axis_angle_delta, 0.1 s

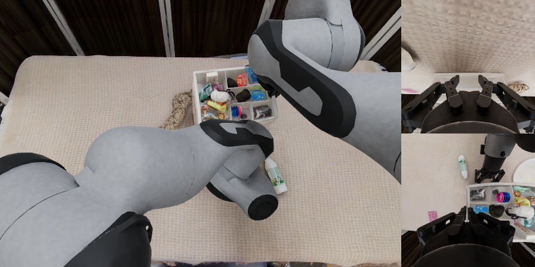R 610 -165 229, -9 -1 -100, -18 98 0, 5. L 505 -78 27, 63 12 -77, -18 98 0, 53. Camera 239 24 860, 35 0 -94, 6 -100 2

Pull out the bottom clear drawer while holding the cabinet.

right position: 0.0 0.0 0.0; rotation: 0.81 0.43 -0.40 0.1; gripper: 0.0
left position: 0.3 0.1 0.0; rotation: 0.10 -0.31 0.95 0.3; gripper: 8.5
